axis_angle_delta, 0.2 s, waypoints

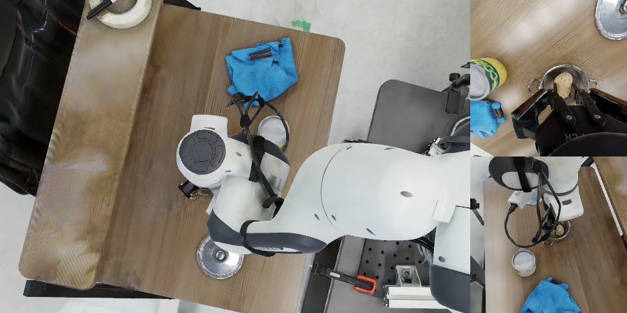R 635 27 26, 0 0 -100, 49 87 1, 28. Camera 551 118 1175, 4 -12 -99, -95 -30 0

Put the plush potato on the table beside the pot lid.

position: -1.2 -0.1 4.6; rotation: -0.36 0.13 0.92 1.0; gripper: 0.0
